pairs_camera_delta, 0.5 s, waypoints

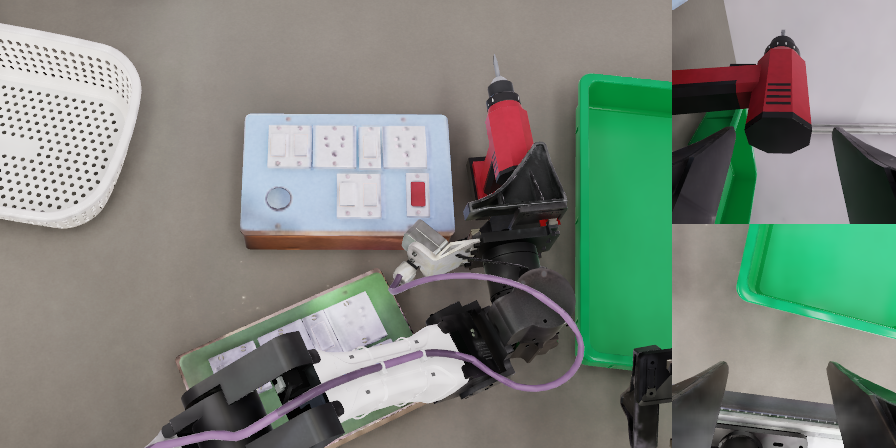R 326 164 822, -9 -31 95, 99 -11 6, 81. L 205 -55 923, -12 -91 39, 2 -40 -92, 79. Camera 962, 2 -39 -92

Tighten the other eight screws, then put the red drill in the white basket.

R: position x=+0 y=+0 z=+0 rotation rx=-0.1 ry=+0.0 rz=+0.0 grip=-1 | L: position x=-3 y=-6 z=+7 rotation rx=+0.1 ry=-0.9 rz=-0.3 grip=+1
